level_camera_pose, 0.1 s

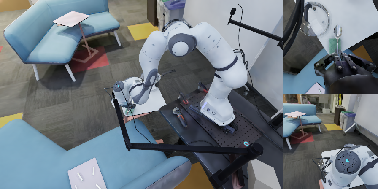R -100 993 745, 10 96 26, 96 -2 -27, 9. Camera 1057, 0 75 67, 100 0 0
R475748436510596526596498473009

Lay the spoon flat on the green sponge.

R473751435509595529596500472000
